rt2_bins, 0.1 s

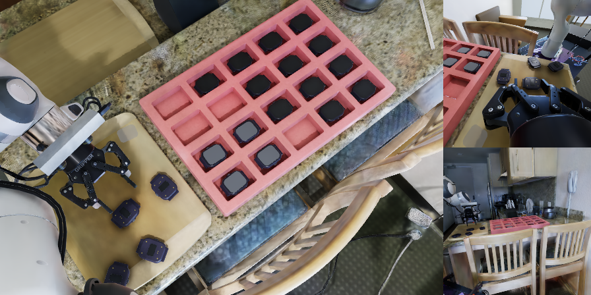R 494 167 64, -53 -61 -59, -77 64 2, 65. Camera 308 -38 848, 35 0 -94, 0 -100 0

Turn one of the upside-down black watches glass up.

0 127 131 128 127 130 129 68
